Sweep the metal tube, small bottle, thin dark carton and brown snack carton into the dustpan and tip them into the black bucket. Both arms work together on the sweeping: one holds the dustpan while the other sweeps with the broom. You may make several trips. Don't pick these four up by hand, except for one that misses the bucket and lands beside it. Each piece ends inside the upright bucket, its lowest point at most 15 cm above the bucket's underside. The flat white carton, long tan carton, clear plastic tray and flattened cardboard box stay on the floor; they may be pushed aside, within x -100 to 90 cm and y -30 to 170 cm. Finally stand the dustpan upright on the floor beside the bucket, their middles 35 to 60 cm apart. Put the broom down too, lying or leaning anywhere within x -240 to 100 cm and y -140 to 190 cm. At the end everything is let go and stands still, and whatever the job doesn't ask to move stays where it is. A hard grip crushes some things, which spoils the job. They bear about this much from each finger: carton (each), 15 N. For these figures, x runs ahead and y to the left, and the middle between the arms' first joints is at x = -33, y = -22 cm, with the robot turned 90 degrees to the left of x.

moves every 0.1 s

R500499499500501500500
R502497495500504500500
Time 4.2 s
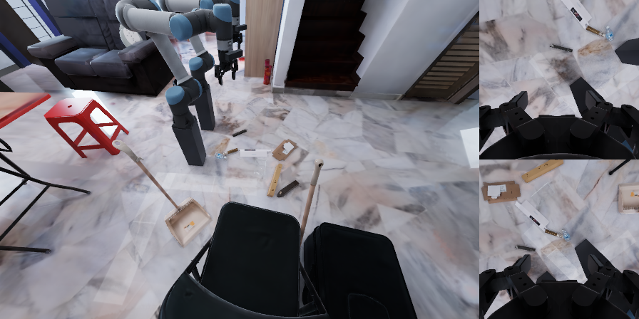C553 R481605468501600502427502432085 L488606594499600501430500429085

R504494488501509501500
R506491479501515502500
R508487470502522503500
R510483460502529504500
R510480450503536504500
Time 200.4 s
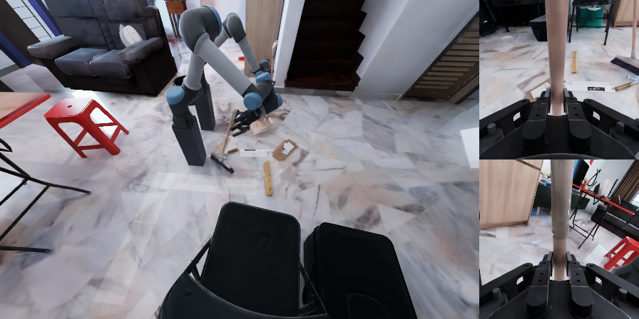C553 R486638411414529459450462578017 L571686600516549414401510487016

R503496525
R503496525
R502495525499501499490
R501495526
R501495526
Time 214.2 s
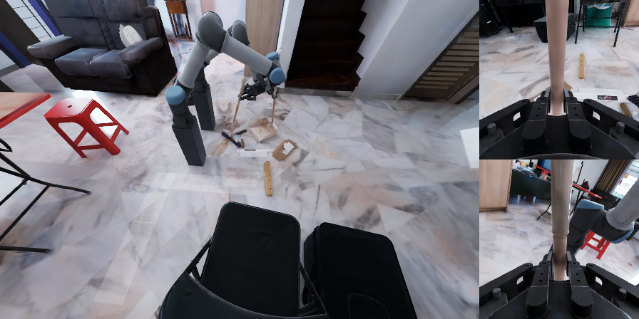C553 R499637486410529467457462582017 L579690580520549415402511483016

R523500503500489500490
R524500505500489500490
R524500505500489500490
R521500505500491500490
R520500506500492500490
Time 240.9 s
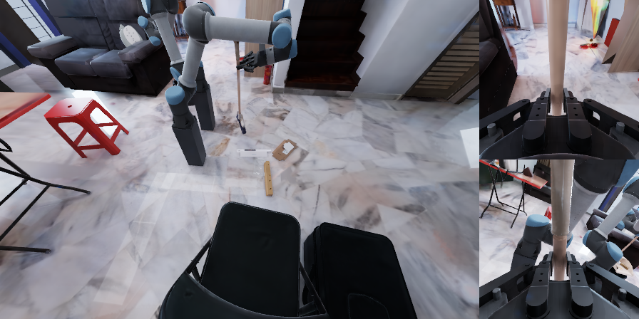C553 R495590487407532516503462592017 L305611727513549586599500484016

L374501450501474501490
L399502458501479501490
L400502452501479501490
L414502455501482500490
L430502462500486500490
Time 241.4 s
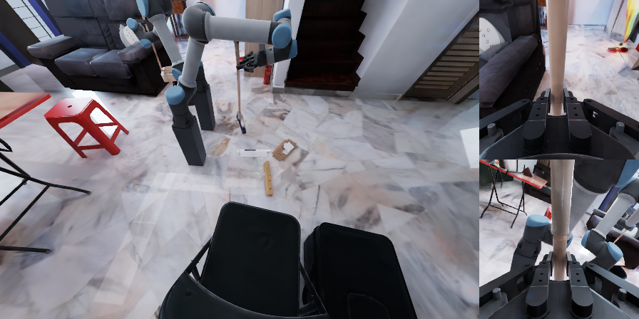C553 R495590487407532516503462592017 L275611713494548587600501506016

L451502473500490500490
L469502483500494500490
L483503491500496499490
L491503496
L495503499
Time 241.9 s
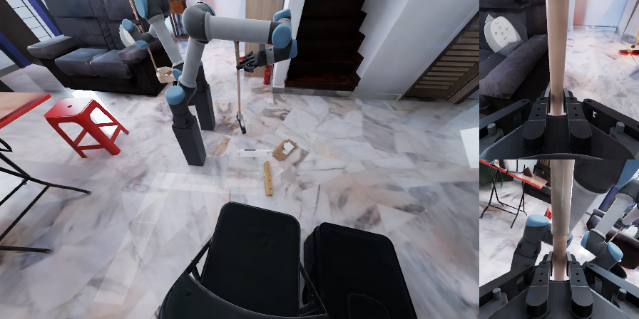C553 R495590487407532516503462592017 L266611707488548587599501513016

L497502500
L498502501
L498501501
hold
hold
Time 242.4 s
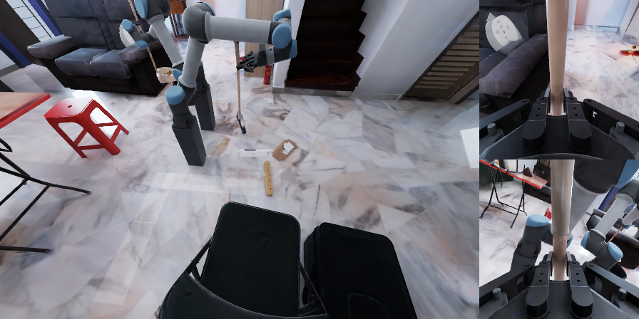C553 R495590487407532516503462592017 L265611707487548587599501514016

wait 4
L506499504499501502490
L520497513497502506490
L541494525495503511490
L566490536494504518490
L590485542493505524490
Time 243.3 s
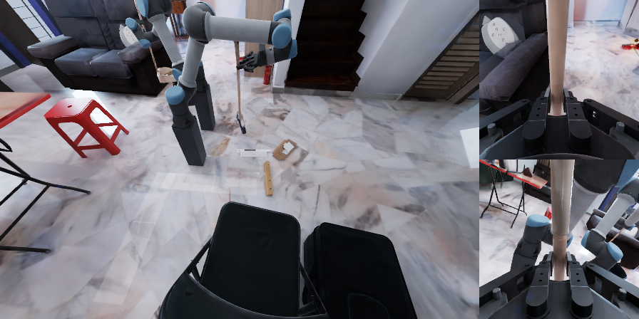C553 R495590487407532516503462592017 L272611713485550585599509512016

L610480542492505529490
L623476535493505533490
L598480523495504526490
L599479512497504527490
L596479501499503527490
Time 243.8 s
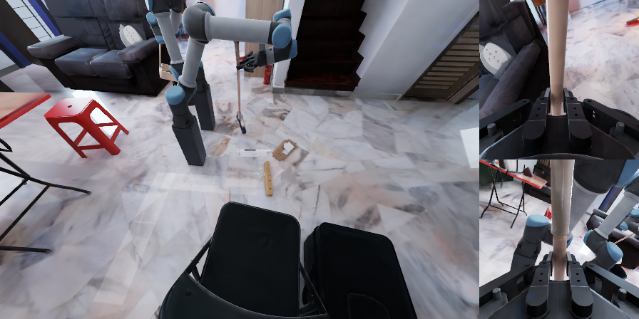C553 R495590487407532516503462592017 L304605723474550583592538506016

L595478492500503528490
L589479485501502526490
L575482480502502523490
L556486481502501517490
L536491485502501511490
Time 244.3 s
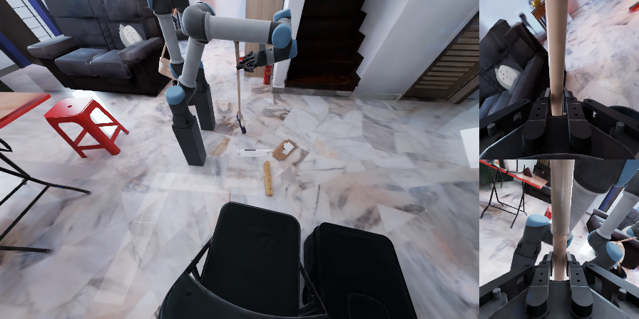C553 R495590487407532516503462592017 L328600720465543583580559504016

L521494490501500507490
L511496494501500504490
L505498496
L503498498
L502499498
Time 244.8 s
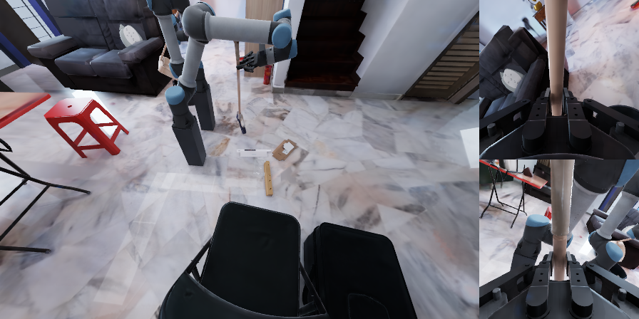C553 R495590487407532516503462592017 L332599719463540584578563504016

L501499499
hold
hold
hold
hold
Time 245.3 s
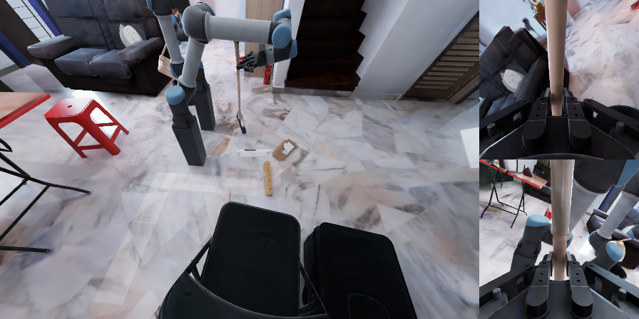C553 R495590487407532516503462592017 L332598718463540584577563504016

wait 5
L501499498
L504495493499498499490
L509489485498496498490
L515483474497493497490
L519479462497490496490
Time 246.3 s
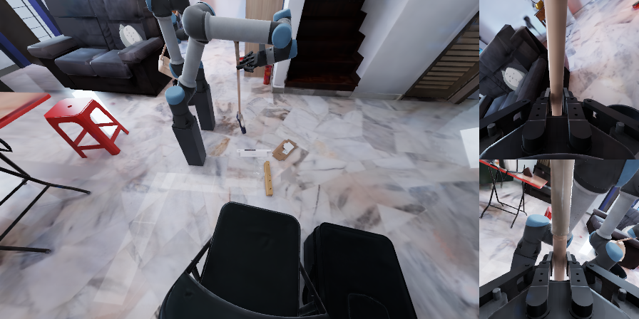C553 R495590487407532516503462592017 L334596716461541582578562506016

L521476449497487496490
L521476438497485497490
L518478429497484498490
L513482423498484499490
L507487422499484500490
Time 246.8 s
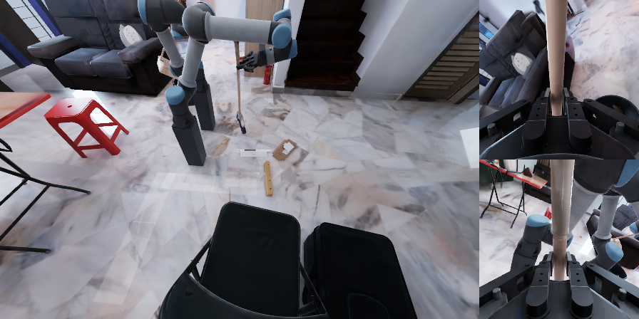C553 R495590487407532516503462592017 L340588698450544575578560517016

L501492424500485502490
L496496430501486503490
L493500439502488503490
L492502450502491503490
L493504464502493503490
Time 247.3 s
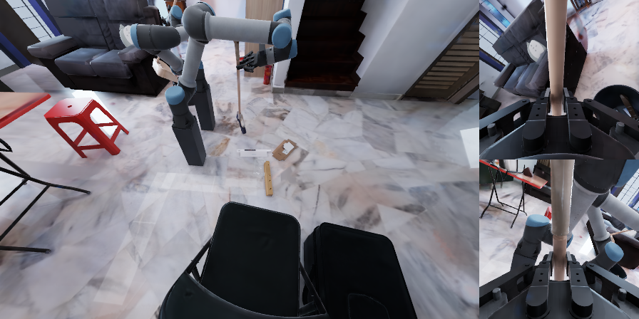C553 R495590487407532516503462592017 L339585678440542568574561528016

L495504477501496502490
L497504487500497502490
L498503494
L499503497
L500503499
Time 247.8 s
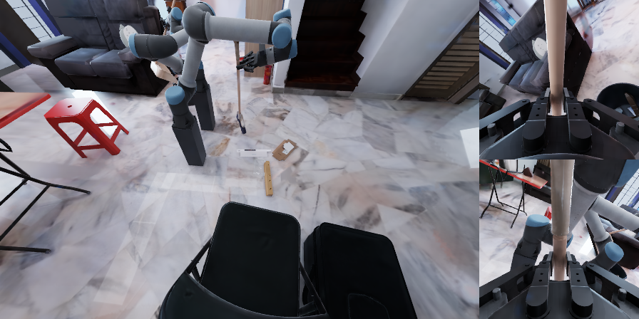C553 R495590487407532516503462592017 L338586673437540567572562531016

L500503499
L500503500
L500502500
hold
hold
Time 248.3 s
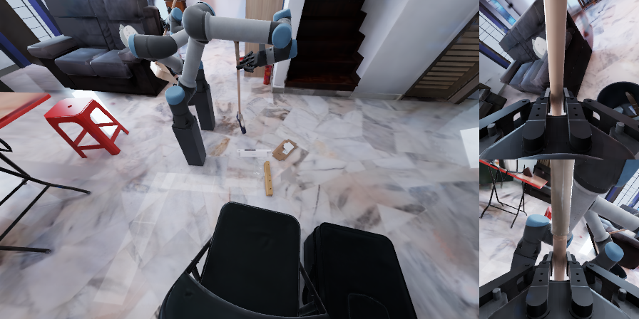C553 R495590487407532516503462592017 L338587673437540566572562531016

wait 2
L501499502
L503498507501501499490
L507496515501502498490
L511493525502503497490
L516490537502503495490
L521488549503504494490
L527488561504505493490
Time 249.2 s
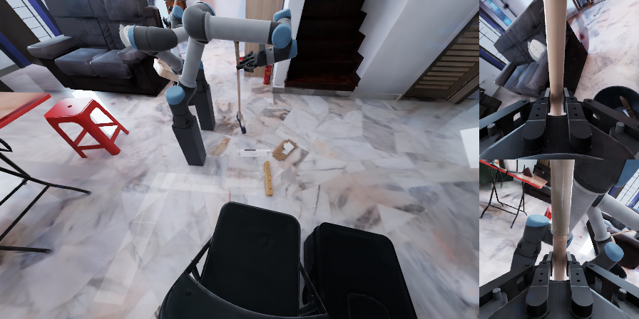C553 R495590487407532516503462592017 L342585681440542568575560529016

L533489573504506492490
L539493585505506491490
L544498595505507490490
L550505604505508489490
L555515612505508489490
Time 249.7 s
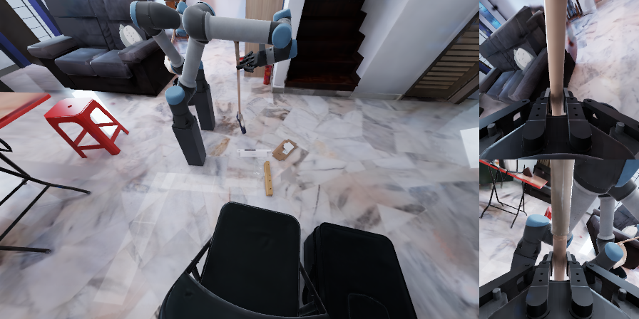C553 R495590487407532516503462592017 L353585706448544573581552526016

L559525618505509488490
L547522592504507491490
L550532594504507490490
L553542596504507489490
L559557603504508488490
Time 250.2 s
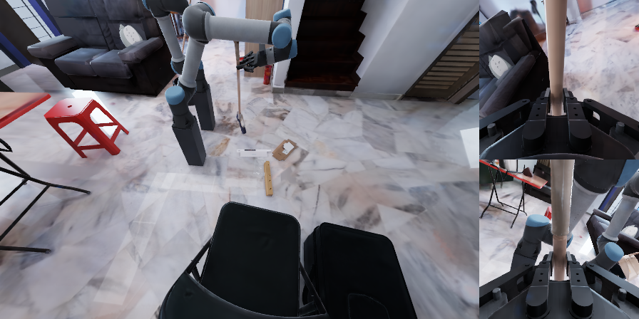C553 R495590487407532516503462592017 L368594736459547578588542521016

L548548583504506490490
L552559584504507490490
L554570583504507489490
L559586586504508488490
L548571568503507491490
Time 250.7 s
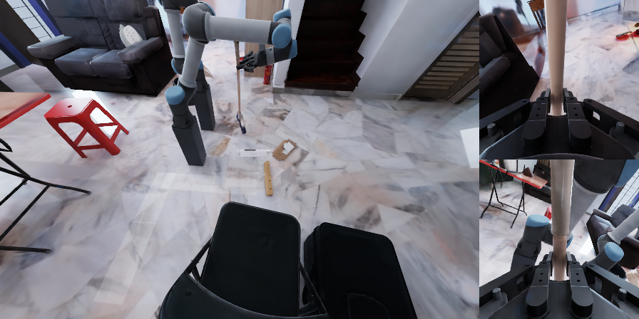C553 R495590487407532516503462592017 L384614762470548582594532515016

L549581565503507490490
L549590560503507490490
L551602557503508489490
L541582544503506491490
L540588538503506491490
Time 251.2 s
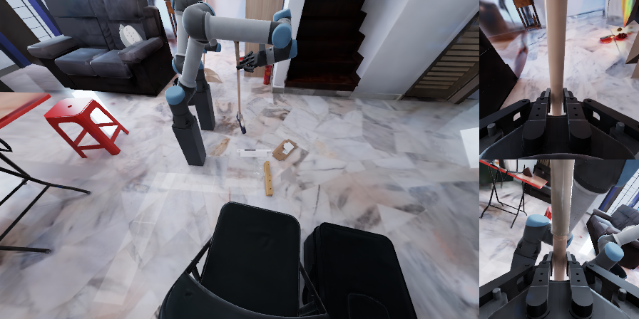C553 R495590487407532516503462592017 L398641780481549585597522509016

L539591532502506491490
L539597527502506491490
L537600522502506491490
L534597516502506492490
L529588510502506492490
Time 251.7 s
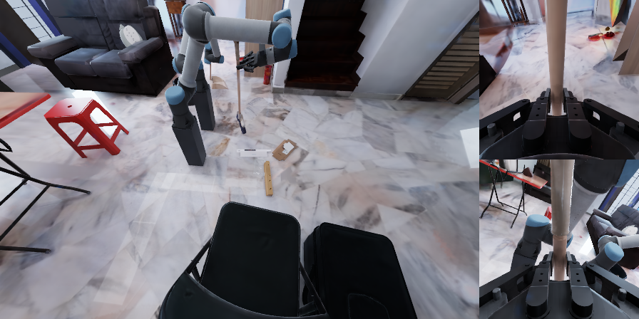C553 R495590487407532516503462592017 L408669787490550586599514503016

L524576506502505493490
L519561503502504494490
L514544501501503496490
L509527501501502497490
L506514501
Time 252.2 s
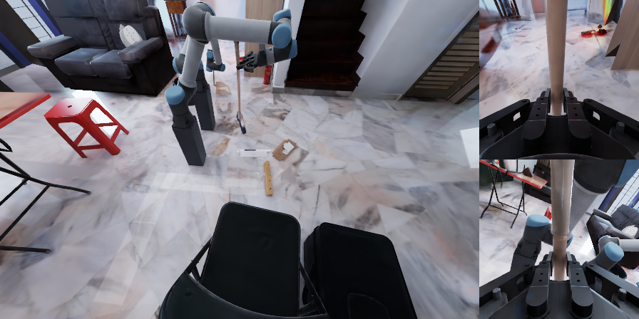C553 R495590487407532516503462592017 L413687788496550587600509500016

L504506501
L503502501
L502500501
L502499501
L501499501
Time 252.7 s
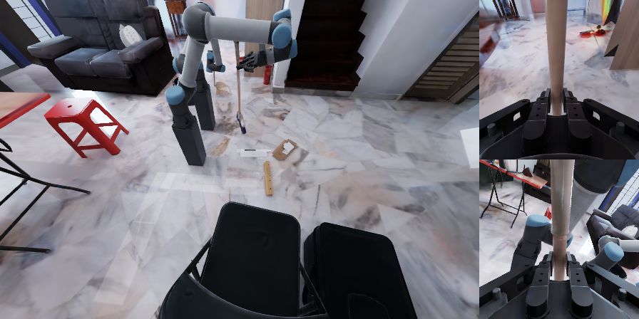C553 R495590487407532516503462592017 L414688788497549587600508499016

hold
hold
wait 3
R500502497500503500490
R501505490500510500490
R503510479500521499490
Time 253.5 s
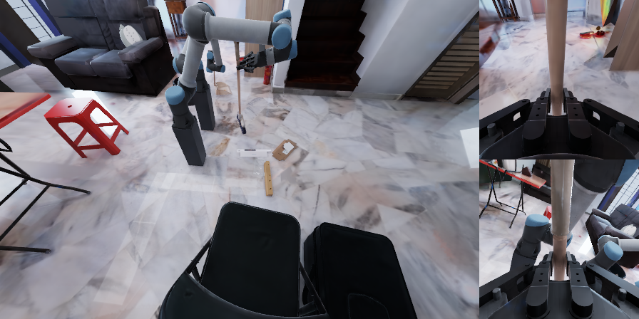C553 R496591487407532519505462592017 L414688788497549587600508499016

R504515466500534499490
R507519452499547498490
R509523438499558498490
R511526425499568498490
R512528413499575499490
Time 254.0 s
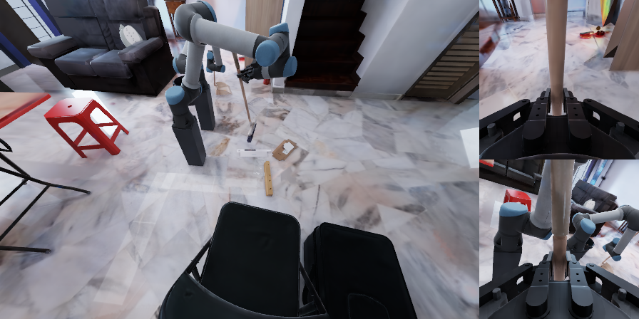C553 R498597472427533560548462579017 L414688788497549587600508499016

R512528402500578499490
R509527394501579499490
R505525390501577499490
R499522391502572499490
R494518398502564499490
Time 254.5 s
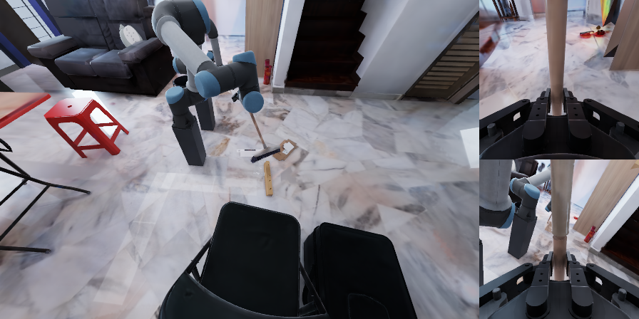C553 R501605442493533594590461520017 L414688788497549587600508499016

R491514412502554499490
R490510433502540499490
R492506456501526499490
R495503474501515500490
R497501487500508500490
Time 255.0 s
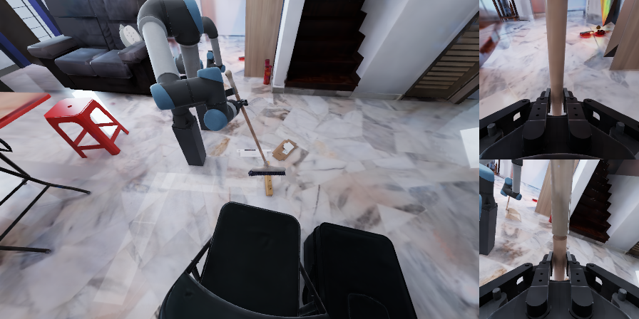C553 R499608423530531590591461484017 L414688788497549587600508499016

R499500494500504500490
R499499497
hold
hold
hold
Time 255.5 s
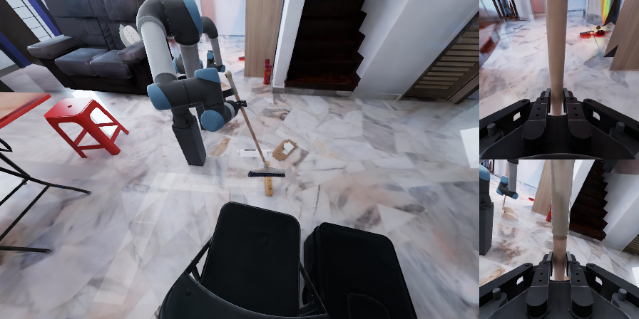C553 R498608421532531590590461481017 L414688788497549587600508499016

R503504494499503500490
R510517476499511501490
R517533450499523502490
R523548420500536503490
R523558394502547502490
R517547410502540501490
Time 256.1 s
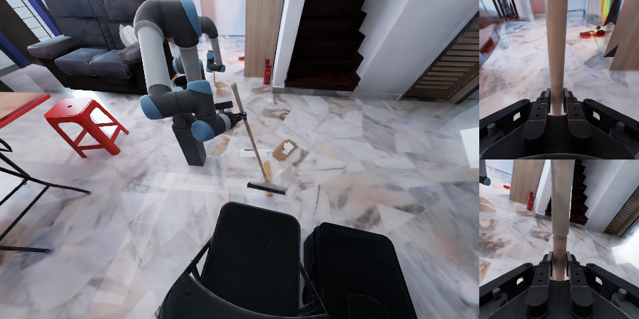C553 R503617405554533578583462458017 L414688788497549587600508499016

R510546400504543499490
R502541399505542497490
R496536402506540496490
R493529418506533496490
R493520443504523497490
